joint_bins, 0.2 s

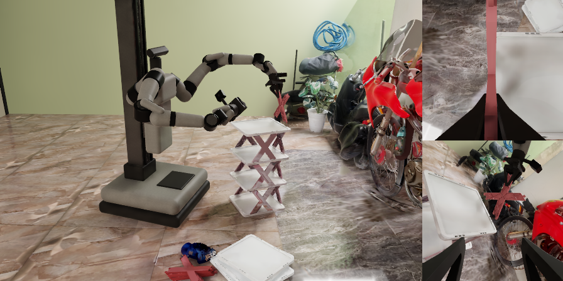R joints -38 61 -38 -105 30 -42 -45, 457 -64 666, 10 99 -11, 68 1 73, 55. L joints 38 140 59 -78 83 31 -65, 573 338 641, 38 -46 -80, -77 -64 0, 8. Camera 908 -1721 1124, -32 88 -34, 94 34 0

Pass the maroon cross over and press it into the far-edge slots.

128 128 128 128 128 128 128 157 128 127 128 127 128 128 129 0
